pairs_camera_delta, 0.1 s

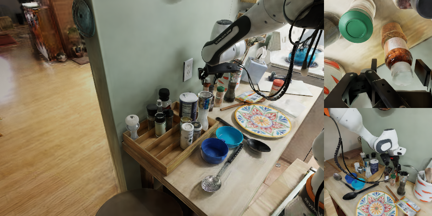R 257 -142 1080, -1 64 77, -99 7 -8, 61. Camera 634, -1 -82 -58

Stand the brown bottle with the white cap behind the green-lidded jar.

position x=-1 y=-42 z=-46 rotation rx=-0.1 ry=-0.1 rz=+0.5 grip=+1
